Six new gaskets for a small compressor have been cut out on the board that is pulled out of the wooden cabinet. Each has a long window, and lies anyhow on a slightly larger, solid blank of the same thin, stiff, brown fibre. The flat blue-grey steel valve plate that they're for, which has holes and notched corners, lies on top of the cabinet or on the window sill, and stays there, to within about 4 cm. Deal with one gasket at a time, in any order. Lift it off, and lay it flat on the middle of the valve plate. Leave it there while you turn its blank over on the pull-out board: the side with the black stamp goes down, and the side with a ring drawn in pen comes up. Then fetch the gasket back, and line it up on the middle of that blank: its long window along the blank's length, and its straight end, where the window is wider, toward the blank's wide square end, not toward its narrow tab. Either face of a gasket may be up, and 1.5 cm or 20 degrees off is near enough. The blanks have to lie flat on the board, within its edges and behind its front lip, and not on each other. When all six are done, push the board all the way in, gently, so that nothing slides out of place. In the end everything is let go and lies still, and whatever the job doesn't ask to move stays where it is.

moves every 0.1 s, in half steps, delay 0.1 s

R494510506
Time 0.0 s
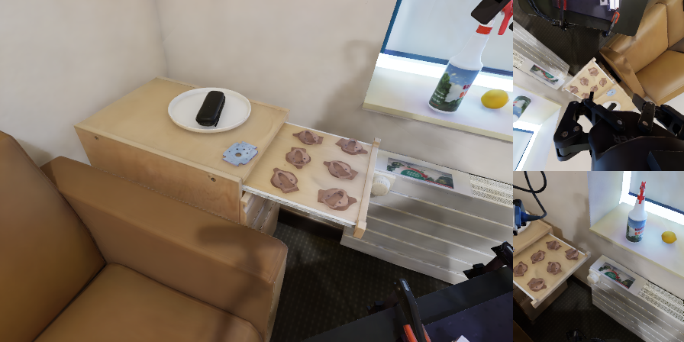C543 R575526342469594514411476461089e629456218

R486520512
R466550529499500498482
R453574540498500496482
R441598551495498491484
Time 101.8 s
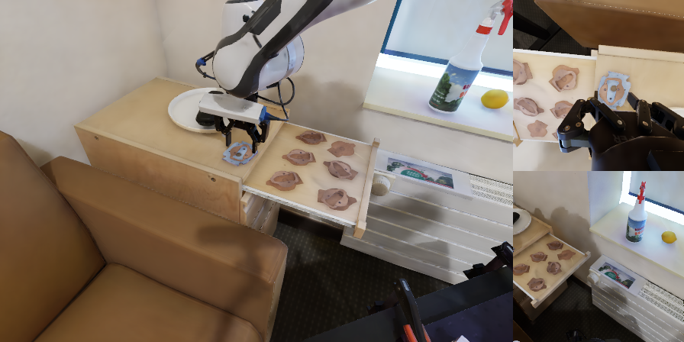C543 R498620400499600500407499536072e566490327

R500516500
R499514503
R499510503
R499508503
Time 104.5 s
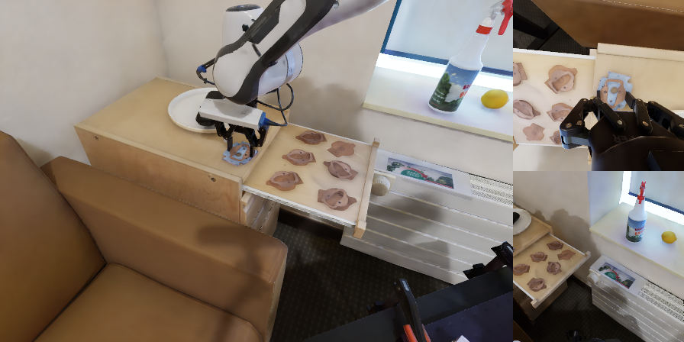C543 R500623401499600500407499536062e567491328

R579470517500512500490
R612480524498522501490
R623488528499528503490
R627494530501532502490
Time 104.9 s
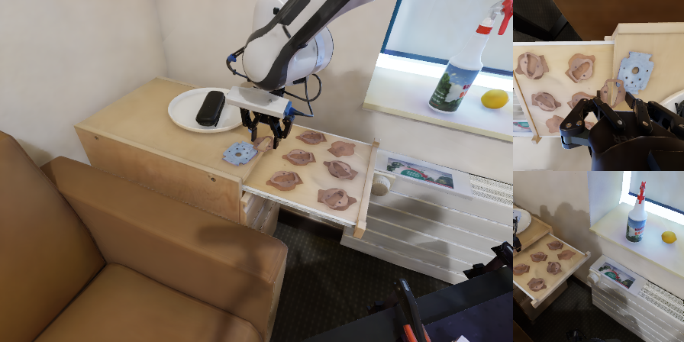C543 R521618407499600500414499551062e575483329

R623496528500532500490
R620500527500532500490
R622502530501532502490
R624510529501530502490
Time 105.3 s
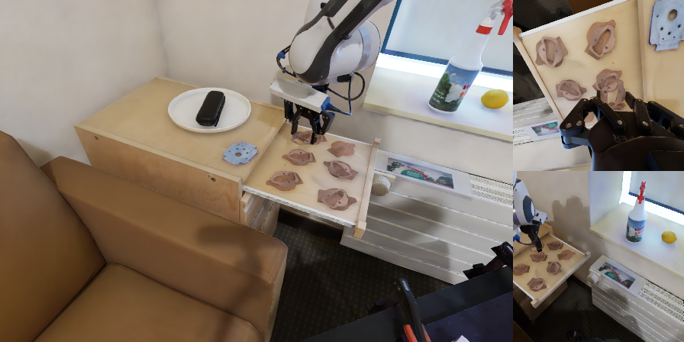C543 R545618413500600501427499568062e583479330

R623514528498530501490
R603526527498526501490
R585536523501520502490e517524518
R549544515501510502490e502530517
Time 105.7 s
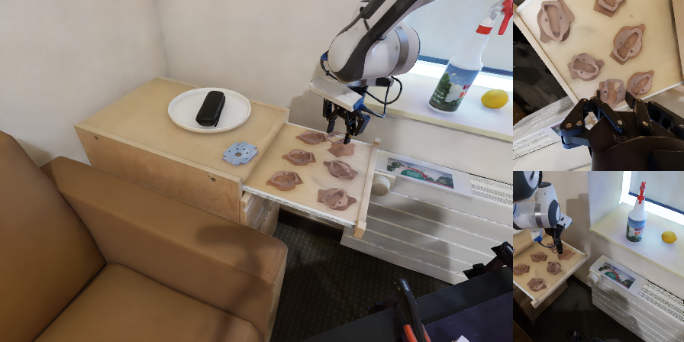C543 R570622419500600501443499582062e591480333

R526540507
R505528504
R503522505
R499516503
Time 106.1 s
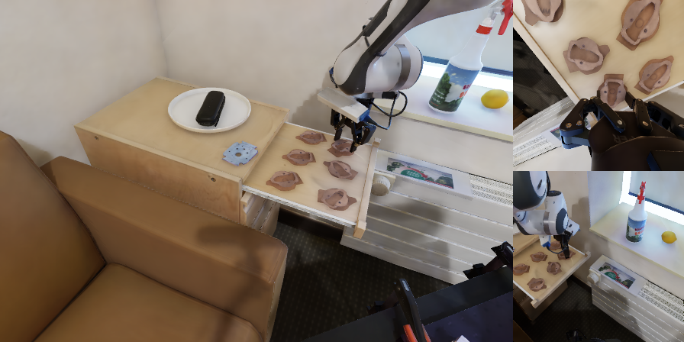C543 R576631421500600501445499584062e592486336

R498514501
R497506499500502500514
R498498501500502500509
R496496502500500500509
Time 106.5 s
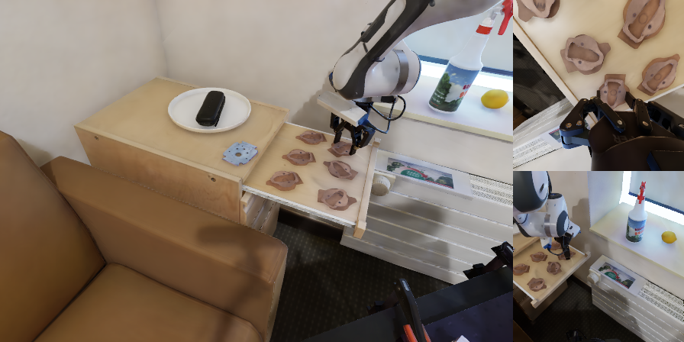C543 R576632421500600501446499584065e592487337

hold
hold
hold
hold
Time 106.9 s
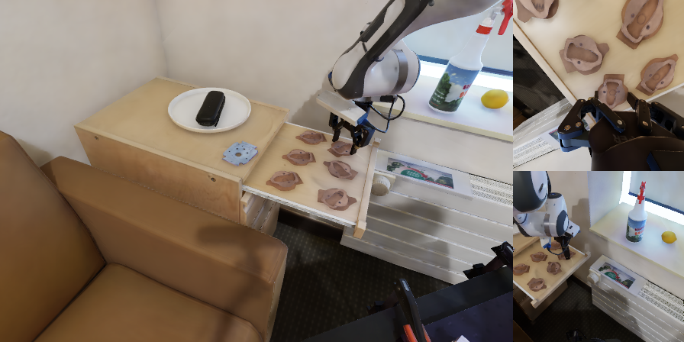C543 R576632421500600501446499584070e591487337

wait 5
R499488498
R498474496
R496466484500476500500
R492468472500454500500
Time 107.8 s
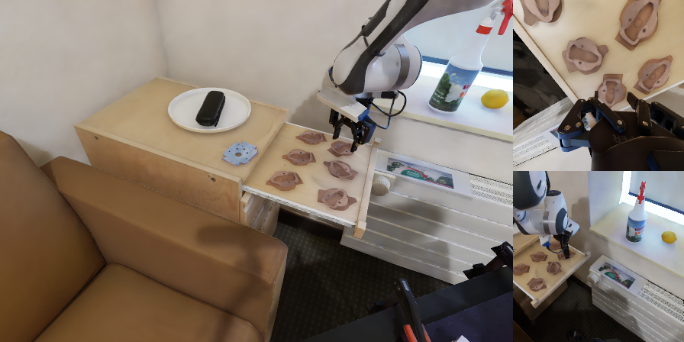C543 R575627420500600501439499580070e592484335

R487484459499438503500
R486492453499426503500
R485500451501422502500
R483500450501422502500
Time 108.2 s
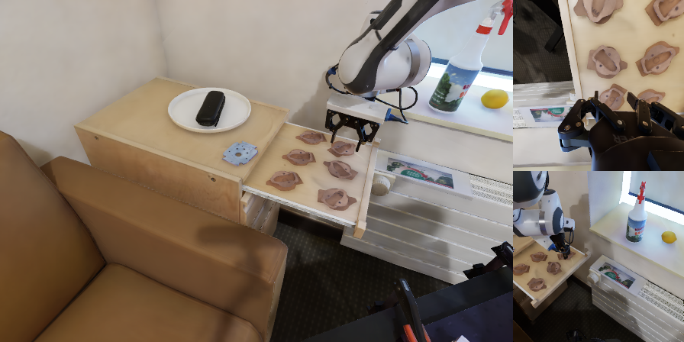C543 R573625412499600500410499544070e595478333

R480502449501422502500
R484504452501422502500
R487506457501434502500
R487506462499446503500
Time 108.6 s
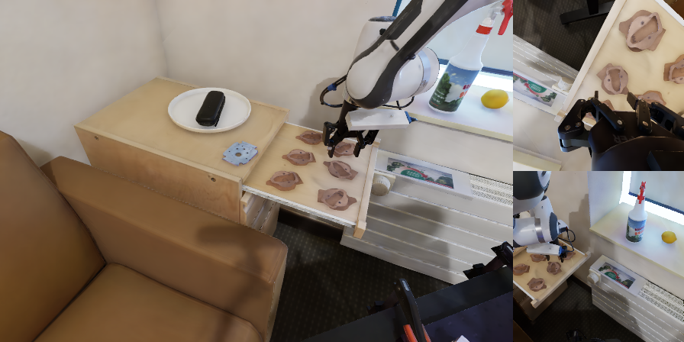C543 R569626401499600499402499482070e599474331

R490508473501466502500
R492510481501486502500e493500499
R495508491e490500498
R496502497
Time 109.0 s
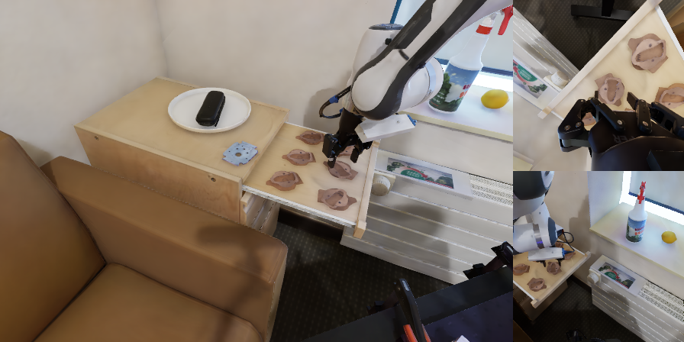C543 R567628396498600498406498466070e600474331

hold
hold
hold
hold
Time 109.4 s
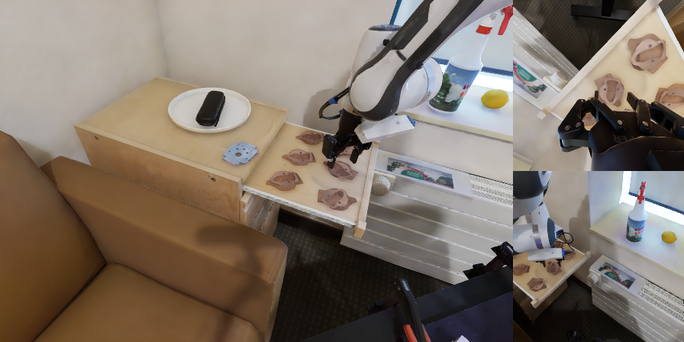C543 R567628396498600498406498466070e599474331

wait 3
R498508501
R496516502
R496522502
R498522505
R500516504
R500514504
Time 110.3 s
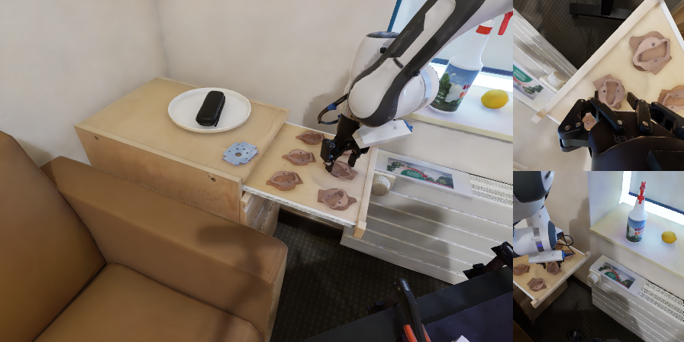C543 R567632396498600498406497466070e599476332

R499510503
R499506503
R501504502501500497474
R501504502501500497474
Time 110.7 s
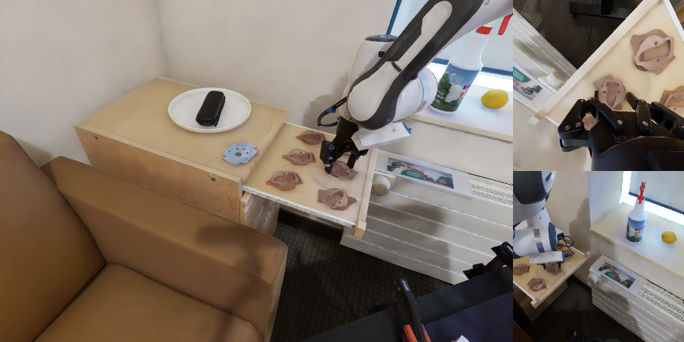C543 R567633396498600498406498466069e598477333

R499504503500500500477
R498502501500500500483
R498502501500500500483
R500502500500500500483
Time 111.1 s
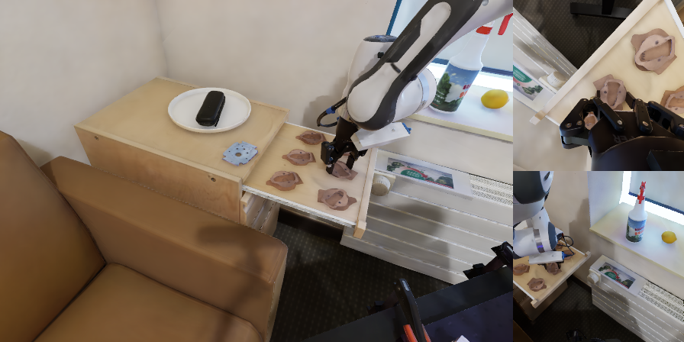C543 R567633396499600499406498466062e598477333

hold
R498488501
R498476501
R476446501500492500490
R458428497498484501490
R419432497497464499490
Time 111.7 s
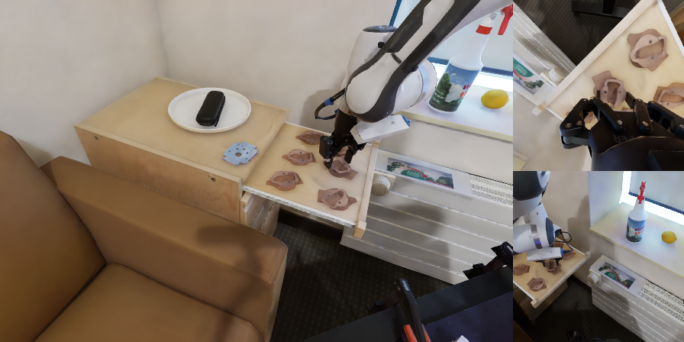C543 R563626398498600499408498462062e597475331

R398450500497448499490
R380468504499442498490
R379472507499440498490
R380478509497440499490
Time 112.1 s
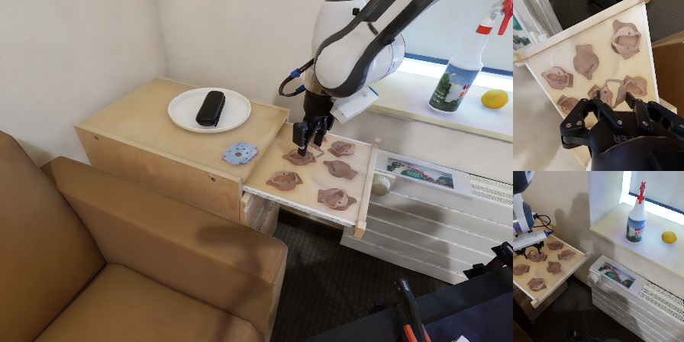C543 R537616398499600498434498425062e591474329

R377482511497440499490
R379488512499442498490
R380492509499444498490
R398506509500454500490
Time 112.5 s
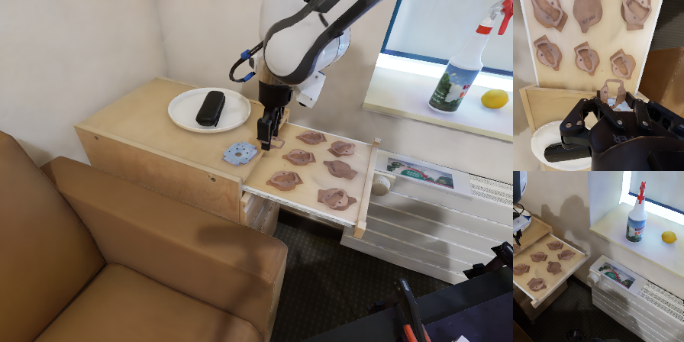C543 R513613399500600497468497405062e584481331

R417518510500466500490
R454532506499480498490e462548504
R472534503499492498490e469540501
R490526503
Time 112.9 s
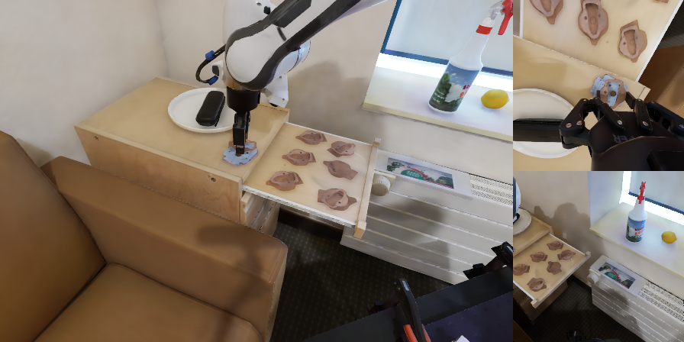C543 R498619400500600497490497401062e576493334

R497520504
R502512504
R501508502
R500502500502500499514
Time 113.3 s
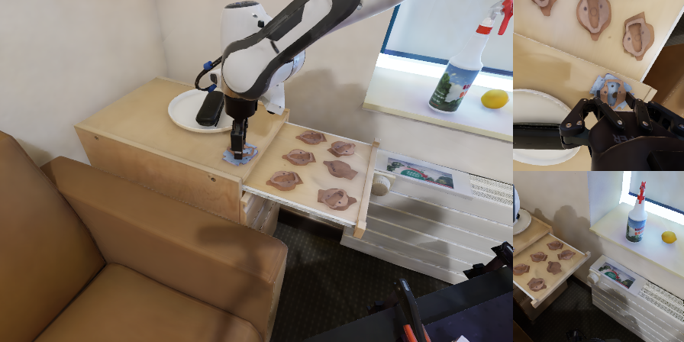C543 R497623401500600497490497401062e574496334

R501498502502500499510
R501496502502500499510
R502496499
R502496499
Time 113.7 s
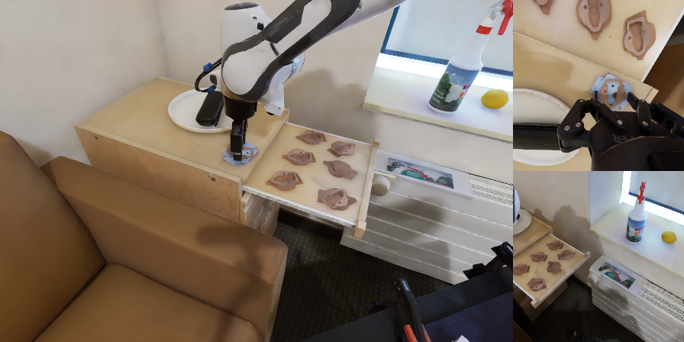C543 R497623401500600497490497401071e574496334

R502496499
hold
hold
hold
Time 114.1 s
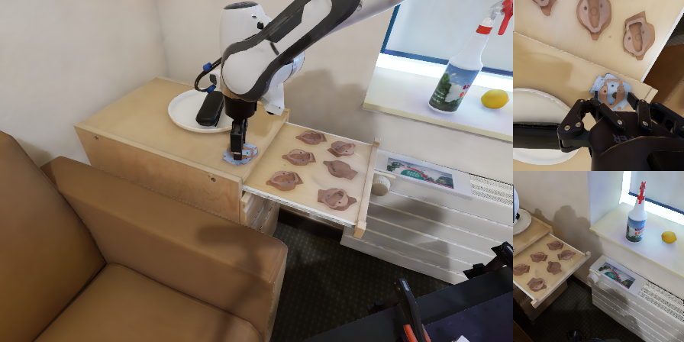C543 R497622401500600497490497401071e574495334

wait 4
R507492501
R513482500
R546480496498506501514
R571484494498512501514
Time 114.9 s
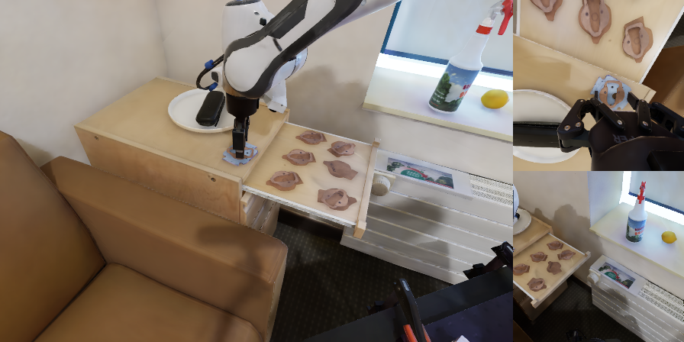C543 R500620401501600498489498401072e575493333

R603494493498520501511
R615498491500528500500
R618502487501530502500
R618504487501530502500
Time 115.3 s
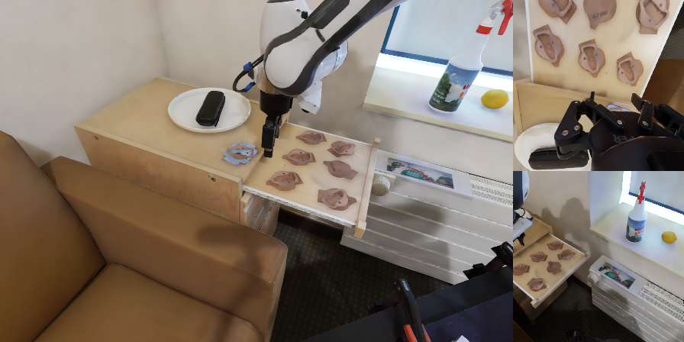C543 R525619400501600498469498405086e587481332

R618508487499532503500
R617512490498532501500
R613516490500530500500e531476490
R611520491500530500500e528482492
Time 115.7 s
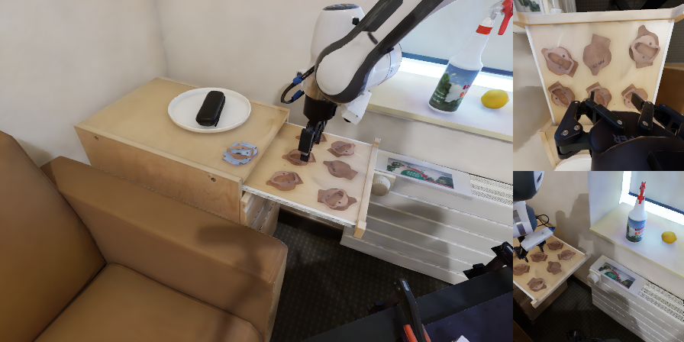C543 R551622398500600497447498415086e596475331

R591524493501522502500
R578526493501512502500
R544526497
R517526498
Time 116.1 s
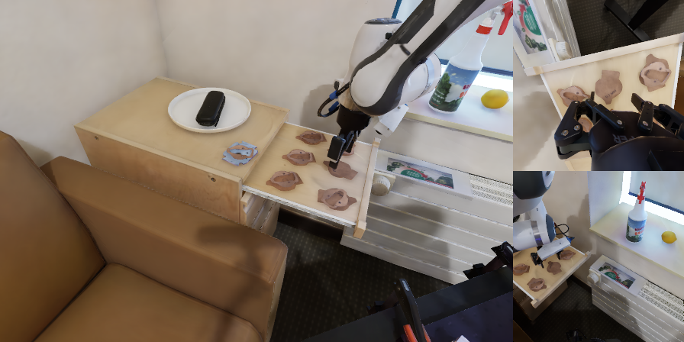C543 R567626397500600498438498422086e601473331

R496516502
R497506504
R500500504
R498500501
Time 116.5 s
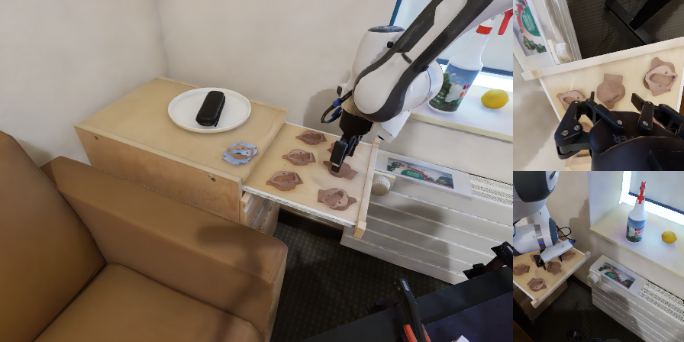C543 R568629397499600498438498422086e601475332

hold
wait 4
R500512500
R500522500
R499526503
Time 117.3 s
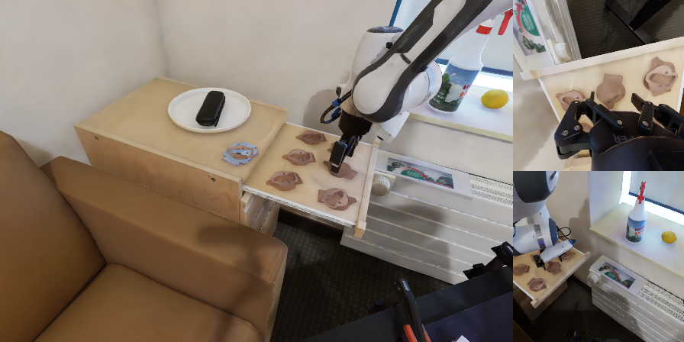C543 R568631397499600497438497421086e601476332

R500520504
R499514503
R500512500
R501510502
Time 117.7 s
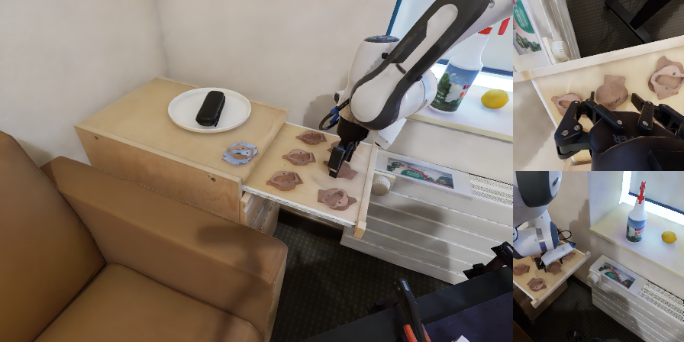C543 R567634397499600497438497421086e600479334

R501506502
R501500502500500500470
R500498500500500500470
R501498502500500500473
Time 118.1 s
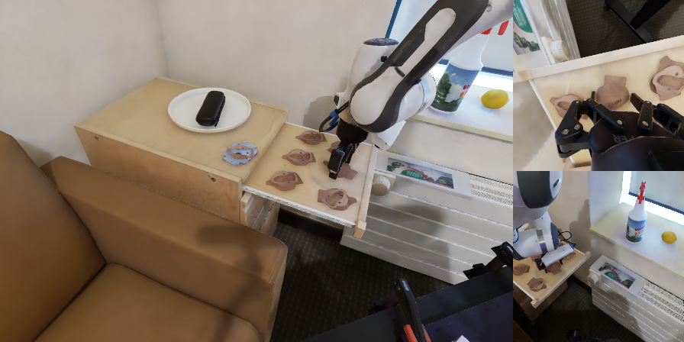C543 R567634396499600497439497421073e600479334

R505498502502502499483
R504498503503502501483
R500498500500500500483
hold
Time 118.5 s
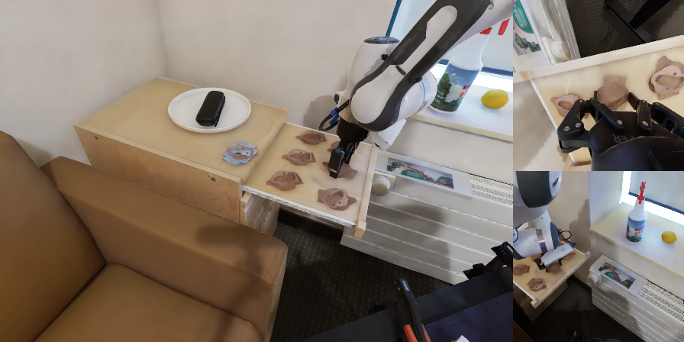C543 R567634397499600497438498422073e600479334

hold
hold
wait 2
R502496499502498504490
R500492500506494506490
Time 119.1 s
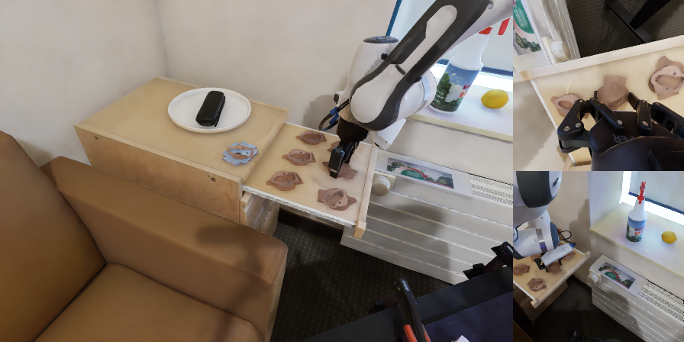C543 R567634397499600497438497421073e601478334

R499486498510488515490
R499484498513482520490
R503488496518476529490
R504494498520474534490
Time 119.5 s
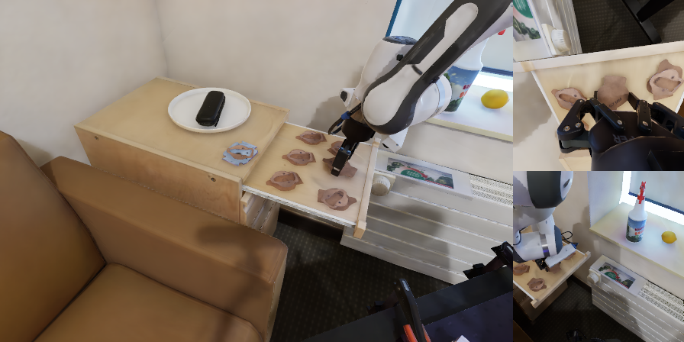C543 R567631397485599506450498413073e612479334

R499504498519480540490
R497508499518484543490
R495504503518492543490
R496502502518498543490
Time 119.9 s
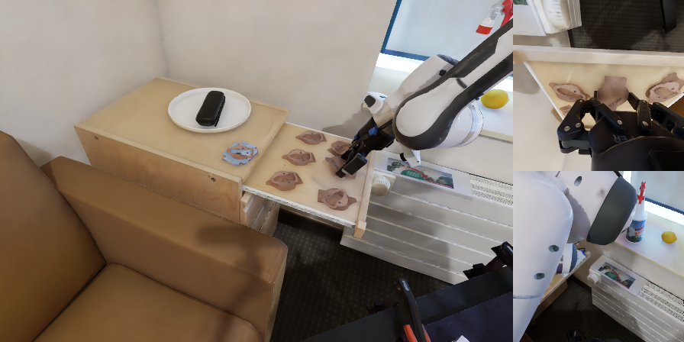C543 R567631397460590515460498408073e634487333

R498504501517498541490
R498504501518498543490
R500502500515500537490
R500504500514500531490
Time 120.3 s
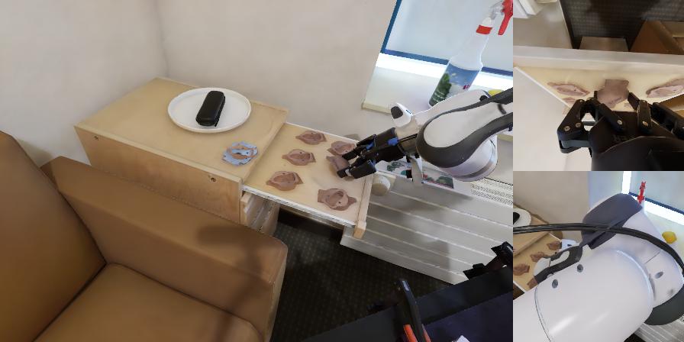C543 R567630397432569527461498408073e664512322

R499508498507498517490
R499510498503498510490
R497508499494502506490
R497502499488506507490
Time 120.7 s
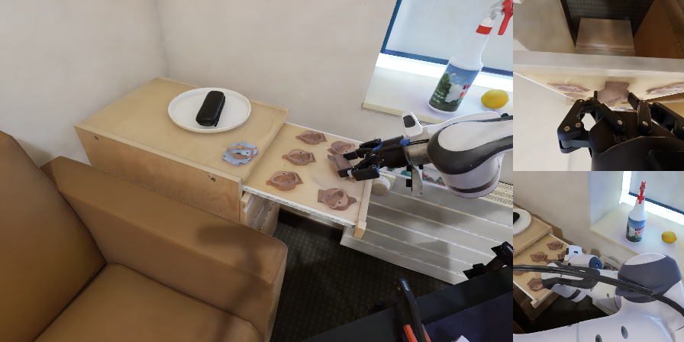C543 R567629397426561529460497408073e674526312

R495490498472514515490
R492480497457520521490
R493468499444528527490
R492462502436532529490
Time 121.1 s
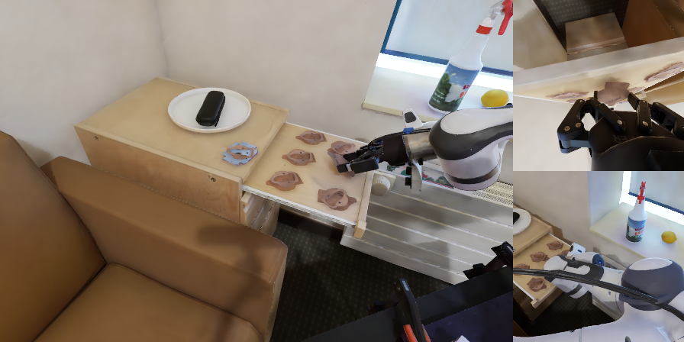C543 R566625397422557524449463422073e675526311

R488464499433530527490e497466508
R491468500430530526490e492460515
R490474503431530523490
R488480504430530521490
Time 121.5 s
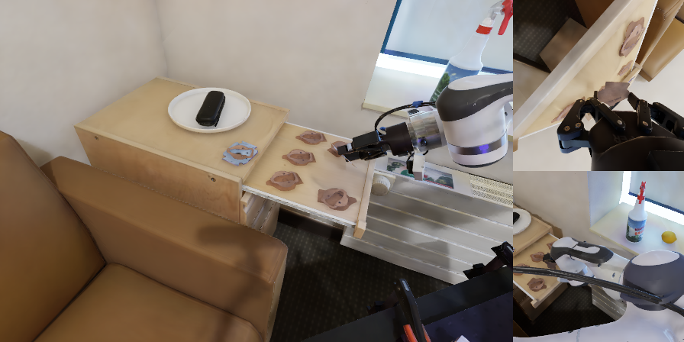C543 R563618397415551515447422466073e675521312

R491492500427528520490
R491492500427526520490
R492498502426524519490
R489502501426524514490
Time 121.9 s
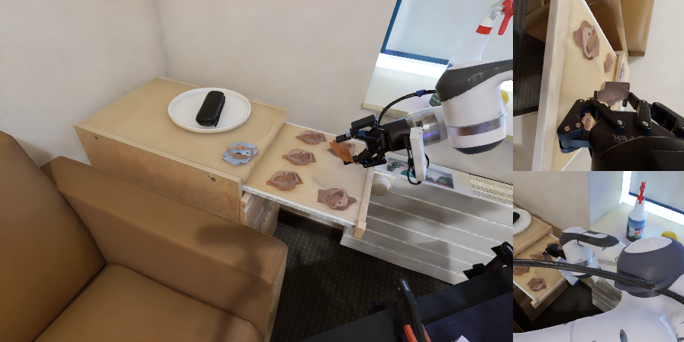C543 R561616397410543507460412524073e672517316

R490510498425522512490e465478537
R488508499423522513490
R490510498422520512490
R492512497423518509490
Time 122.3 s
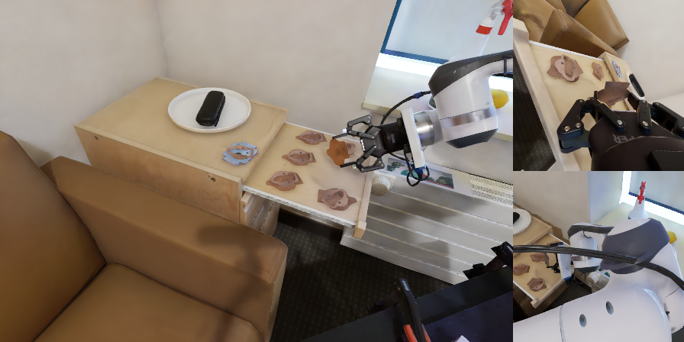C543 R559617396407537501474433570073e667515321

R493512495425516508490
R490510498425514508490
R493510499438510506490e460498532
R494510501449508502490e465498528
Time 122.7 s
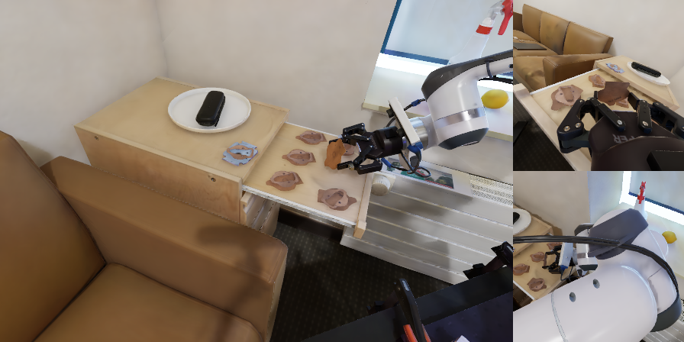C543 R557619395404528493489485598073e660515327

R503512501469504501490
R509512500487500500490
R522516502
R523520501
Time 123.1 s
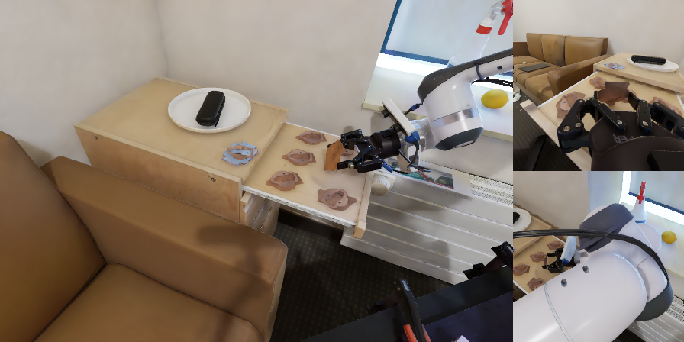C543 R558620396404526491491500600073e657515330

R523524501500500491490
R526528502501500481490
R530536502503500467490
R530540502504500457490
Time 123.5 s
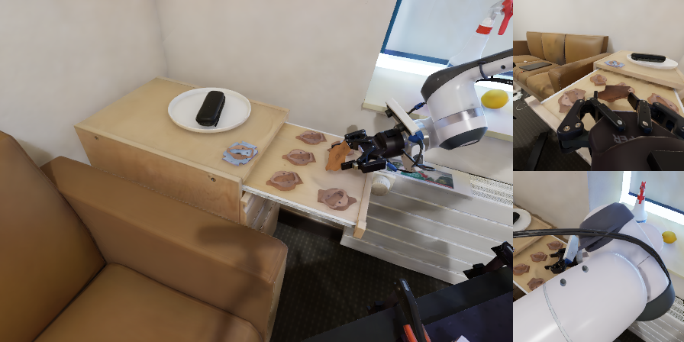C543 R562622396406534491490500600073e656511330

R525544500506500452490
R521546498505500450490
R514542497503500455490
R509536495504500460490e433450519
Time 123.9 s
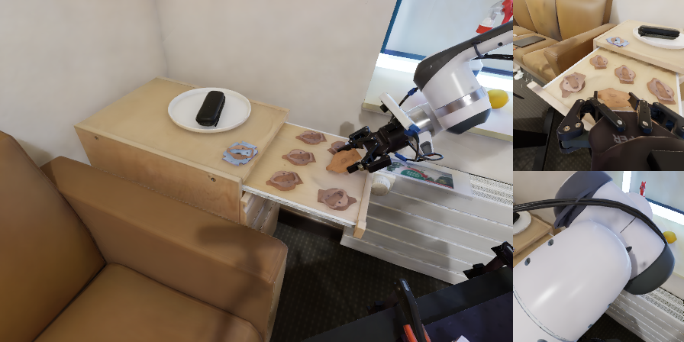C543 R567627397422562493490499600073e648498332

R503528494502500474490e449468515
R501520493501500484490
R501514493499500494514
R504506495500500496513
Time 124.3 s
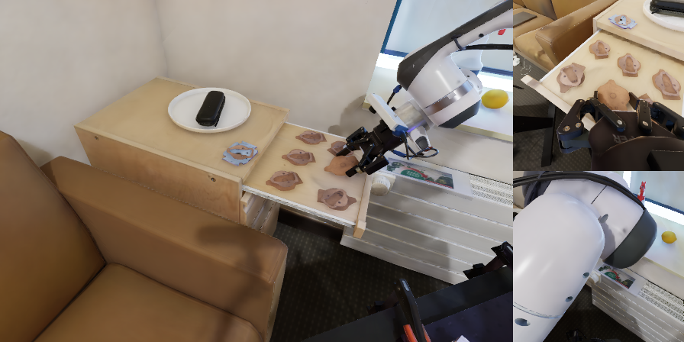C543 R567630397430571494490499599073e640492334

R504504495499500498513
R501502497499500498505
hold
hold
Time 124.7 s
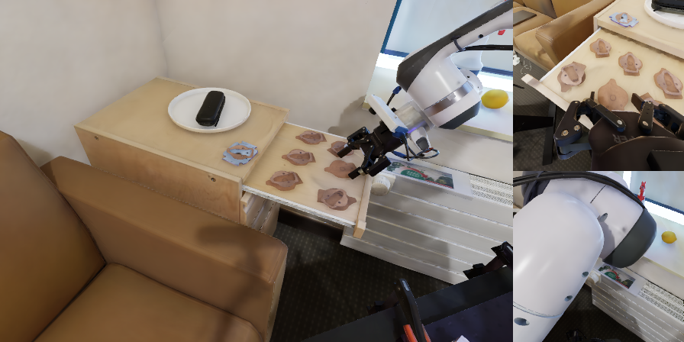C543 R568630396431572494490499599085e640491334

R500486500
R500472500
R473448501499500494487
R446434501499502489487
R407446504499506473489
